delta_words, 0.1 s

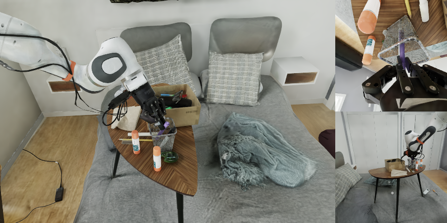R -18 532 661, 50 81 -30, 49 3 87, 16. Camera 652, 0 58 82, 100 0 0

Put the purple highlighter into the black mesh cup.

R right 3 down 13 away 8 tipaway 1 tipright 2 close 13
